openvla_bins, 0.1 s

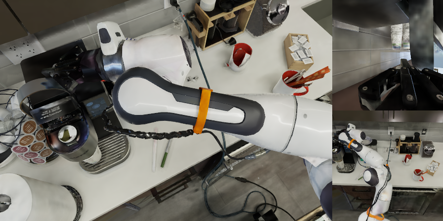R -288 -94 559, -96 8 26, -4 90 -44, 0. Camera 902, 0 -43 -90

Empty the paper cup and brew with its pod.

130 134 125 128 134 127 0
